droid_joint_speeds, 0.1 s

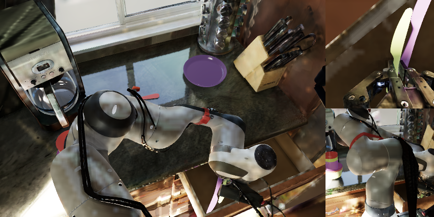R joints 18 73 -63 -136 111 114 -87, 264 -369 39, 21 1 -98, 57 81 14, 15. Camera -6 -8 1007, 56 -20 -80, -33 -94 0

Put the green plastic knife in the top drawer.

[-0.04, -0.01, 0.00, 0.04, 0.00, -0.01, 0.05, 0.97]
